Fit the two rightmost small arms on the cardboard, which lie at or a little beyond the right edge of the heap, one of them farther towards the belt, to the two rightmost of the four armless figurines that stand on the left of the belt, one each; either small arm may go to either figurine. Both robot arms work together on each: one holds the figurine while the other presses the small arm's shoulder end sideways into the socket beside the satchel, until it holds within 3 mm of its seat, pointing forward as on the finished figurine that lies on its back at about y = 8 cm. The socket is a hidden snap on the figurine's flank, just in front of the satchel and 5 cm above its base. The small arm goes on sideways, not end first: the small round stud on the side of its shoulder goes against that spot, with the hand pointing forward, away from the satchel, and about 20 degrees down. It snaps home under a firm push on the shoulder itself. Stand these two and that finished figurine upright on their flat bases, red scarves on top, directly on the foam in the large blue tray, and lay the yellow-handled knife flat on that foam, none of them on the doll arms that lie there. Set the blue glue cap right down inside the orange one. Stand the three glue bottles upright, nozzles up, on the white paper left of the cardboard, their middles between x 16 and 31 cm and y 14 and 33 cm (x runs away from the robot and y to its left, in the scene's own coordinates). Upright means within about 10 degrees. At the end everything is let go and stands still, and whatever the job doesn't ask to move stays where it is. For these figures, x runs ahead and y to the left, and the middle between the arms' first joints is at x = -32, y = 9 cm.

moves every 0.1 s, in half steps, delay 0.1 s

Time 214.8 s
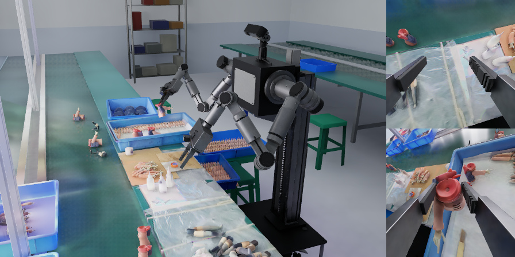C520 R449660792452561436443534575036e515670818 L486660593445584497491498600062e566649575

R516466544524492534490e526500535
R513476530519494524490e518498526
R507486517512496515490e512500515
R504496508504498506490e505500504
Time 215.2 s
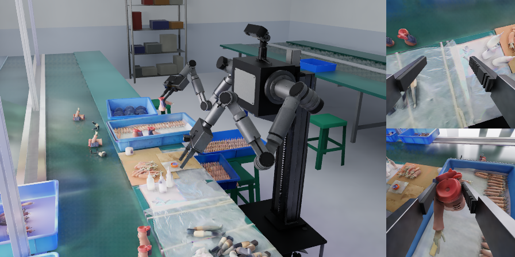C520 R451653800442558443434509575036e520670824 L486660593445584497491498600062e566649575

hold
hold
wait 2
R498500499502498501490e503500503
R498504495503492503490e515500516
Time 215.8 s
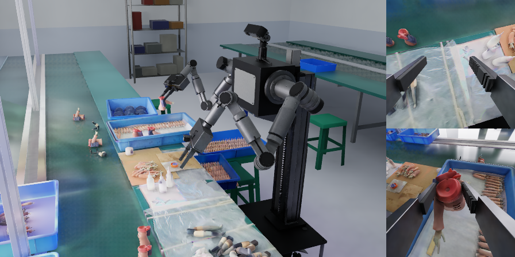C520 R451653801441558443434506575036e521670826 L486660593445584497491498600062e566649575

R495510490506484506490e533500533
R495518485508480507490e546496549
R499526480506476506490e557490559
R502534477502474505490e565482568
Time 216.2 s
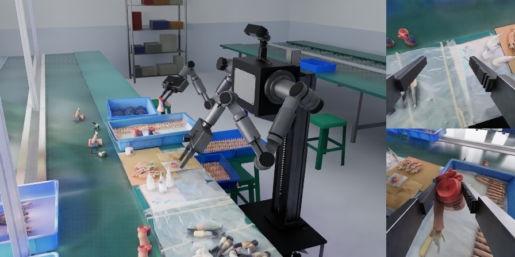C520 R450655798446557439425500566036e528668833 L486660593445584497491498600062e566649575

R503542480499476502490e569472574
R505550485498480499490e569462574
R506558494497486497490e565454573
R505564504496494494490e560448569
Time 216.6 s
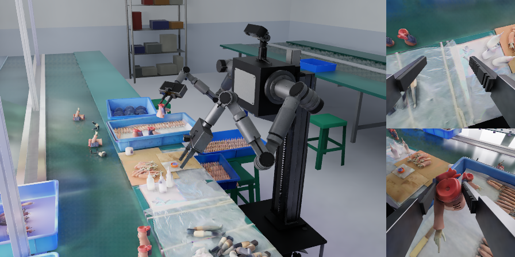C520 R451664794455556430415498553037e541662847 L486660593445584497491498600062e566649575

R503566516495500492490e550444561
R503564527497504490490e539446550
R502560530499506491490e530452541
R501548528500506494490e519462530
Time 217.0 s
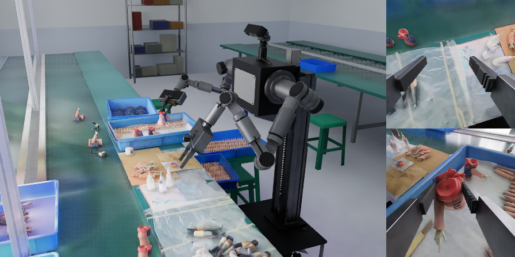C520 R451677798458556429416504553037e551652859 L486660593445584497491498600062e566649575

R501530520501504496490e510476519
R501512509e504490508
hold
hold
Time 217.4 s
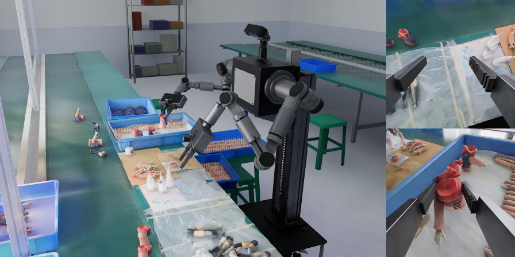C520 R451683801458557430417506555037e554648863 L486660593445584497491498600062e566649575

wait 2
R500504500
R500508500
R500514500499502497490
R499518502
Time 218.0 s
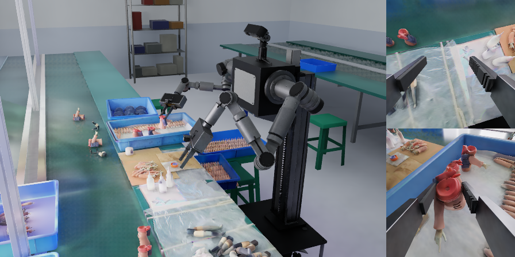C520 R451684801458557430417506555037e554648862 L486660593445584497491498600062e566649575

R499516502
R500514500
R500514500501502498490
R500514500
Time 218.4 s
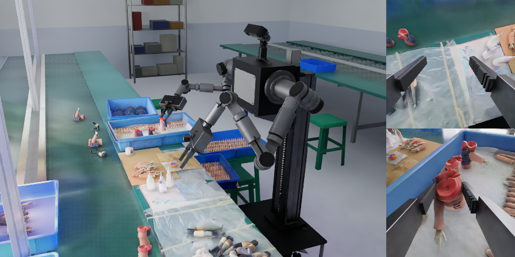C520 R451687801458558430417507556037e554649862 L486660593445584497491498600062e566649575

R502512501
R499512502
R499510502498502499490
R500508500
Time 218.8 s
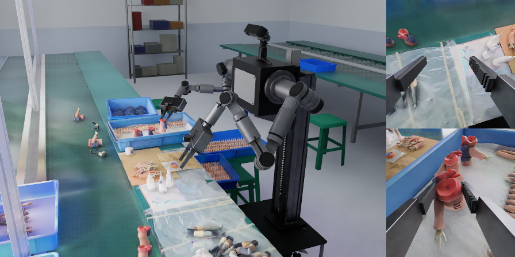C520 R451689802458558430418508556037e554650861 L486660593445584497491498600062e566649575

R500510500
R500508500
R500506500
R500506500
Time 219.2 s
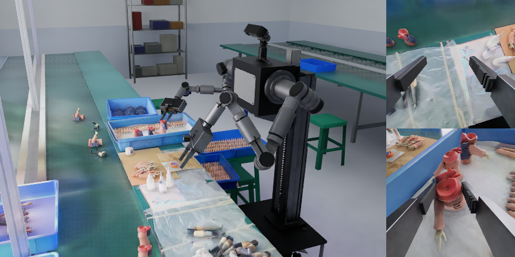C520 R451691802457558430418508557037e554651860 L486660593445584497491498600062e566649575

R500506500501500498490
R500506500
R499506502
R499508502
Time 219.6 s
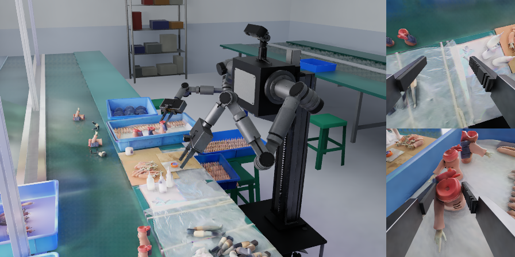C520 R451692802458558430418509557037e554651860 L486660593445584497491498600062e566649575

R500508500
R500506500498502499490
R500504500
R502504501
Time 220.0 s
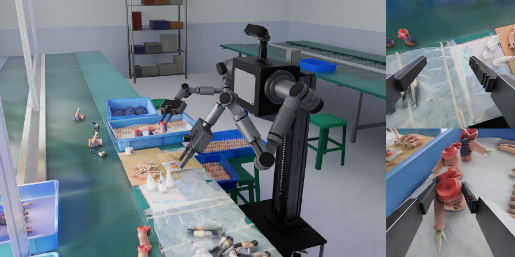C520 R451693802457558430419509557037e554652859 L486660593445584497491498600062e566649575

R502506501
R500504500
hold
hold
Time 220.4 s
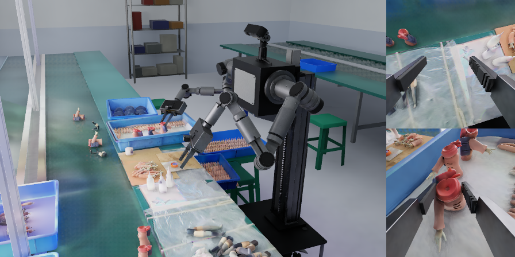C520 R451694802457558430419509557037e555652859 L486660593445584497491498600062e566649575

hold
R499500502502500501523
R499500502502500501523
R504494508501500498519
R509488516501500498506
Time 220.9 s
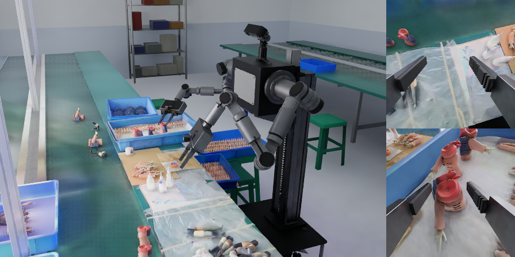C520 R451694802457558431419509558055e555651860 L486660593445584497491498600062e566649575

R518466532
R526444541
R518426526
R507418509
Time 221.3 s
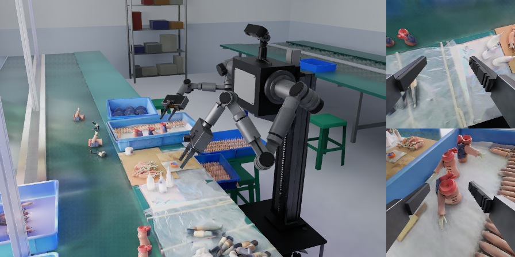C520 R454685808457558431419509558058e558646863 L486660593445584497491498600062e566649575

R501438503
R500464500
R500484500
hold
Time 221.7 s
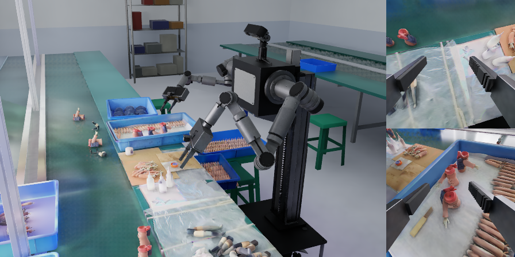C520 R455674809457558431419509558058e557640867 L486660593445584497491498600062e566649575

hold
hold
hold
hold
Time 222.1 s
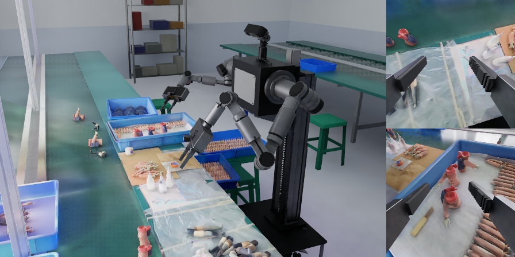C520 R455674809457558431419509558058e558640867 L486660593445584497491498600062e566649575

hold
hold
hold
hold
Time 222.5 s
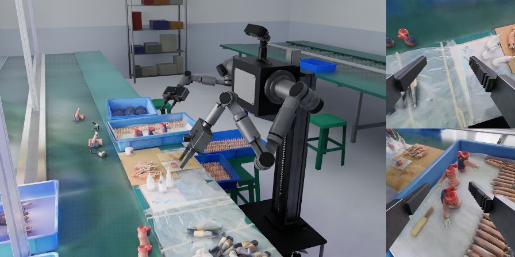C520 R455674809457558431419509558058e558640867 L486660593445584497491498600062e566649575

hold
hold
hold
hold
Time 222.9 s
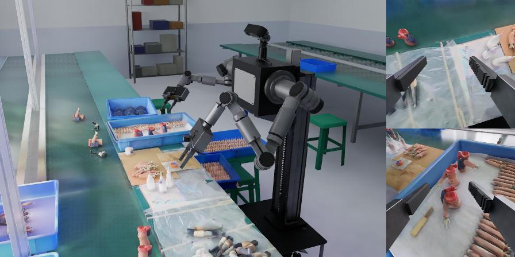C520 R455674809457558431419509558058e558640867 L486660593445584497491498600062e566649575

done
